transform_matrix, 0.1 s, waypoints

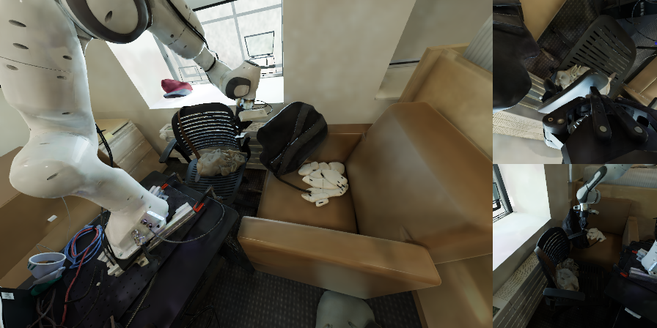R 556 -58 51, -16 31 -94, -82 48 30, 0. Camera 15 -549 543, 52 48 -71, 52 -84 -18
matrix: -0.549 -0.820 -0.163 0.556 -0.817 0.484 0.313 -0.058 -0.177 0.305 -0.936 0.051; gripper: 0.000

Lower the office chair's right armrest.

matrix: -0.405 -0.905 -0.128 0.529 -0.896 0.364 0.254 -0.071 -0.184 0.218 -0.959 0.018
